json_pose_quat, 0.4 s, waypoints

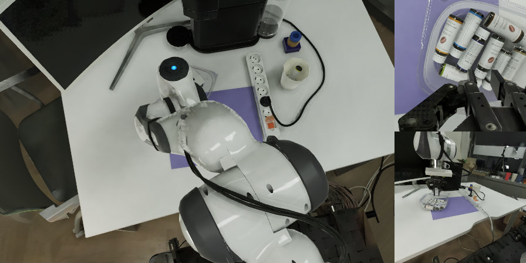R 563 131 92, 2 2 -100, 23 97 2, 26. Camera 182 156 1163, 28 -6 -96, -22 -97 0
{"arm": {"position": [0.563, 0.131, 0.092], "rotation": [0.011, 0.118, 0.993, 0.009], "gripper": 0.026}}

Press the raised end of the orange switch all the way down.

{"arm": {"position": [0.578, 0.069, 0.103], "rotation": [0.034, 0.164, 0.978, 0.125], "gripper": 0.000}}
